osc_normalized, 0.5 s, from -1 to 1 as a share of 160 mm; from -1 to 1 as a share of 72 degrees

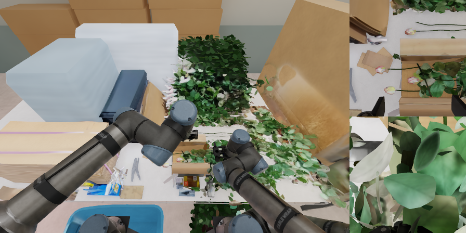R 328 -321 100, 0 0 -100, 100 0 0, 5. L 332 -45 374, 34 1 -94, 1 -100 0, 87. Camera -54 -23 947, 68 1 -73, 1 -100 0

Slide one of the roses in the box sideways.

[-0.051, -0.293, 0.011, 0.001, 0.001, -0.001, 0.90, 0.000, 0.000, 0.000, 0.000, 0.000, 0.000, -1.00]
